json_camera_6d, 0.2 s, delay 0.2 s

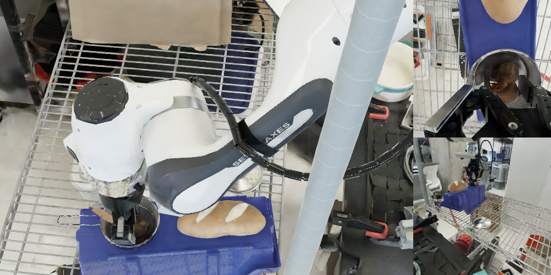R -128 143 1073, 0 55 83, -2 83 -55, 46. Camera 1130, 0 -55 -84
{"arm": {"position": [-0.128, 0.143, 1.073], "rotation": [1.000, 0.017, -0.014, -0.022, 0.835, -0.550], "gripper": 0.046}}

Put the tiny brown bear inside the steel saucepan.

{"arm": {"position": [-0.113, 0.090, 1.021], "rotation": [1.000, 0.017, -0.013, -0.021, 0.836, -0.548], "gripper": 0.045}}
